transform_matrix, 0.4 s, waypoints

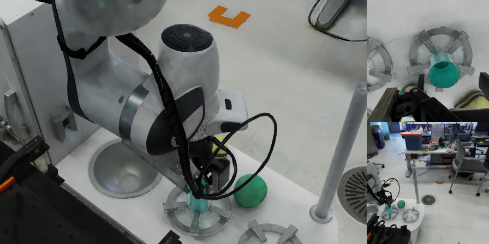R 552 3 117, 6 0 -100, 2 100 0, 72. Camera 135 -335 878, 50 44 -75, 66 -75 0
matrix: -0.998 0.015 0.056 0.552 0.015 1.000 -0.002 0.003 -0.056 -0.001 -0.998 0.117; gripper: 0.072

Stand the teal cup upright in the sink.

matrix: -0.997 -0.005 0.071 0.559 -0.005 1.000 -0.002 -0.003 -0.071 -0.002 -0.997 0.068
